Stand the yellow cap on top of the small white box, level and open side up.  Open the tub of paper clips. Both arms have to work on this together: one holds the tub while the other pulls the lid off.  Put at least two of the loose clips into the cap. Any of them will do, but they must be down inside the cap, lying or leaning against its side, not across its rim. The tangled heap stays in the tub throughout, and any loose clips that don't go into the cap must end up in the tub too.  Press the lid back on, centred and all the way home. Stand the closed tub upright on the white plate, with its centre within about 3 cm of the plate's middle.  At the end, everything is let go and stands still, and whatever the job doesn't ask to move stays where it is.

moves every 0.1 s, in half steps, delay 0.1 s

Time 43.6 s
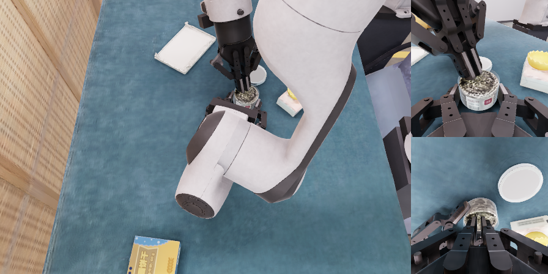C563 R520654356521586454591500542007e571526449 L522662354533537586593500464053e555534320

R500504500500500500494
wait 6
R502474500
R506446500
R534444497500510500494
R560466497500522498494
R580498495500526500494
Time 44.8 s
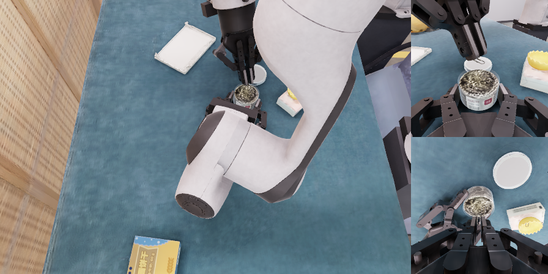C563 R523646356519586453593500538007e576521449 L522662354533537586593500464053e555534320

R574498495500524502494
R566492495500524500494
R566492495500522500494
R542496499500514500494
R534496499500512500494
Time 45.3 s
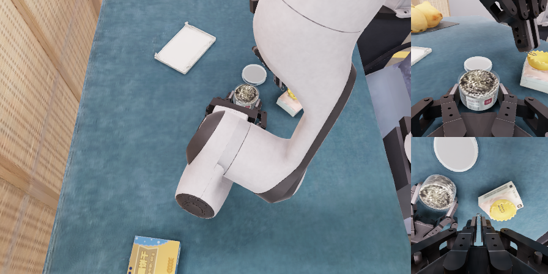C563 R541646354510587451598500519007e584514448 L522662354533537586593500464053e555534320

R528496497500514500494
R536500497500512502494
R534500499502510502494
R514496500500506500494
R504504502
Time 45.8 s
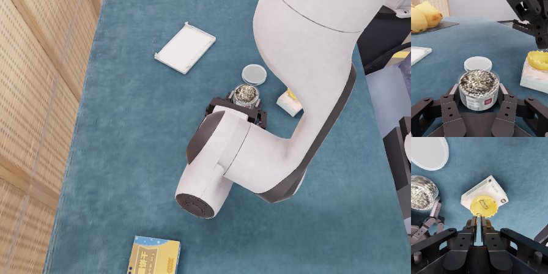C563 R549646353504587450600500509007e586512447 L522662354533537586593500464053e555534320

R504512500500502498494
R506516500
R506512498500504500494
R504512500
R506514500
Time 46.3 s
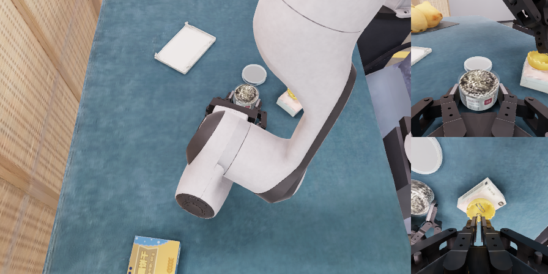C563 R550649353504587450600499507007e584513447 L522662354533537586593500464053e555534320

R504510498
hold
hold
hold
hold
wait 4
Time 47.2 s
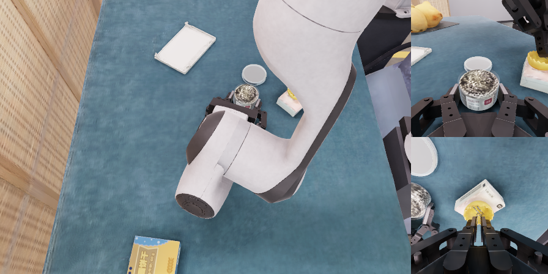C563 R551650353504587450600500507007e583514446 L522662354533537586593500464053e555534320

R500498500500500500514
R500498500500500500507
R494478506504500500540
R486460512506500500540
R467468529514500502540
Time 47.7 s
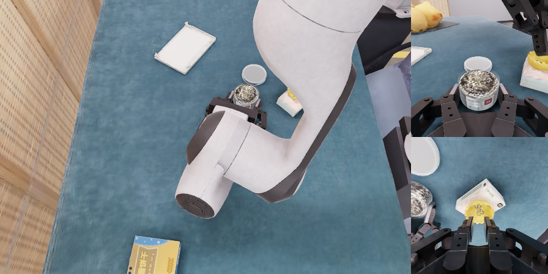C563 R550648354503587451600500507022e585513445 L522662354533537586593500464053e555534320

R457492541520500502540
R451510545522500500540
R451510541522500500532
R449510541524500502523
R451514543524500502514
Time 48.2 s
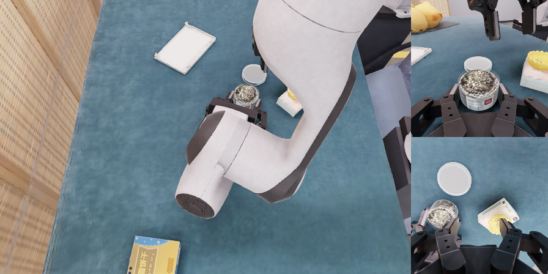C563 R539646364502594467600500507066e595506438 L522662354533537586593500464053e555534320

R470510527514500502505
R478520520510500500500
R482528518508500500500
R476532518508502500500
R482518510
